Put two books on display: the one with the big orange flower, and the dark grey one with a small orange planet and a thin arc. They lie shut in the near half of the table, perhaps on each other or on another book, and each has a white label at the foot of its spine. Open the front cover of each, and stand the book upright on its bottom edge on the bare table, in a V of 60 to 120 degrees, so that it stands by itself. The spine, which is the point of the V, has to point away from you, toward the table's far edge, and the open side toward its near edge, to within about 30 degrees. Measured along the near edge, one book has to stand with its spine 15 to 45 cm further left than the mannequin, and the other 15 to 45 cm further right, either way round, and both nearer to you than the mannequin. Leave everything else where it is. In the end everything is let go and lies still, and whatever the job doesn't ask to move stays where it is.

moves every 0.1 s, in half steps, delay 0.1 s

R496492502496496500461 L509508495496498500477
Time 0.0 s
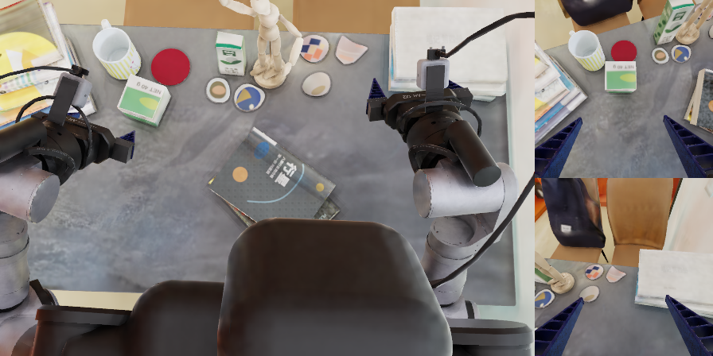C580 R559708335489556582599500513103e569706231 L429713314518582554595500469103e404692228

R492484501490494499461 L517516492492496497477
R485458506480488500476e560464599 L536530482486494495487e483484504
R475440509472480499495e574438637 L549540473479490494500e479480510
R478428514472478495500 L573552453469488493500
R475430511470478499500 L594552448465484490500
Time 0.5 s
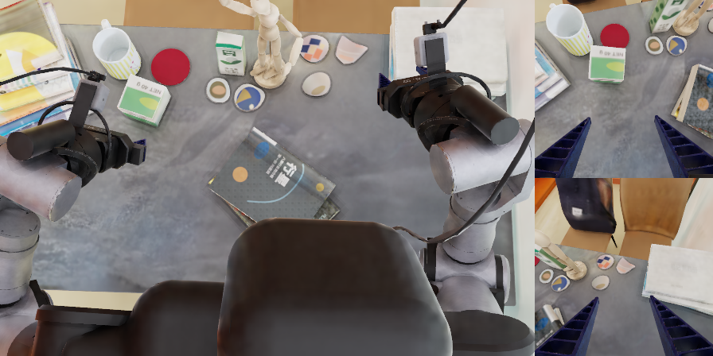C580 R554700335480570569597504525065e579698249 L437721308517588544597492477081e402690231

R489454509478484496500e587390574 L611542441461484488500e518504562
R497472510488492495500 L617534438459482488500e500480572
R496490502492496497500 L614528434457482489500
R498494502e528472501 L616524432457484489500
Re535474492 L618516434457482487500e539498568
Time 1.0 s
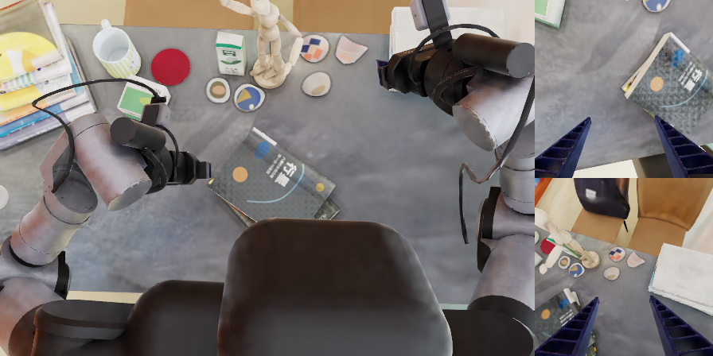C580 R551691336474579556594507534065e594678265 L462730293522596516597478500081e406690245

L618514432455480487500e550508556
L609514437453478487500
Re527476491 L605514441451478487500
Re539466488 L579518454459480488500e535512512
R504504498 L558518466465484490500e511500509
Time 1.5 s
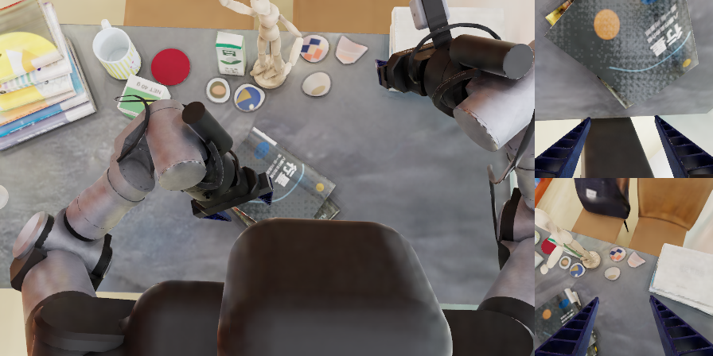C580 R551690336474579556594507534065e601673264 L494735275536590478590472534081e421695256

R500502498 L530518481474488495500
Re533466489 L521512488484492496500
Re533466489 L511506493492496497500e491492507
L504502496e487488509
L498502502
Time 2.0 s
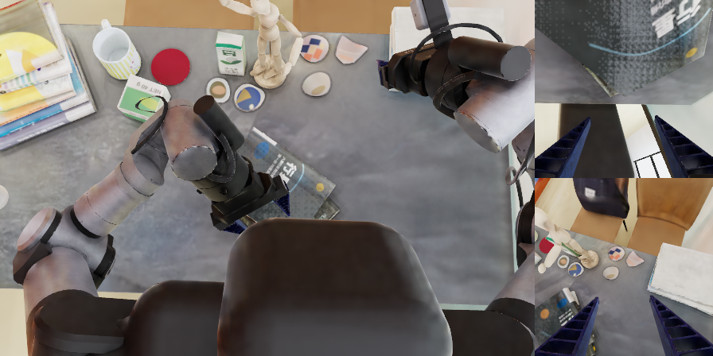C580 R552691336475579556594506534065e605669263 L501737271543584466585474545081e422695257

hold
hold
hold
hold
hold
